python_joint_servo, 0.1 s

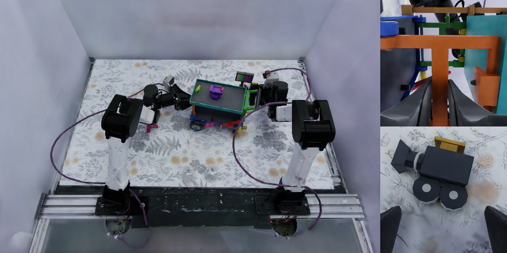R joints -1 113 54 34 -10 -3, 505 -286 39, 89 15 -43, 16 -99 -1, 83. L joints -16 129 62 66 56 -90, 419 23 118, 32 -95 0, 0 0 100, 14. Camera -194 36 937, 50 1 -86, 0 -100 -1
right.servo_j([-0.009, 1.977, 0.940, 0.591, -0.168, -0.053])
right.gripper.move(0.083)
left.servo_j([-0.277, 2.245, 1.088, 1.157, 0.981, -1.578])
left.gripper.move(0.014)

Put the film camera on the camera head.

right.servo_j([0.003, 2.022, 0.970, 0.616, -0.152, -0.045])
right.gripper.move(0.084)
left.gripper.move(0.000)
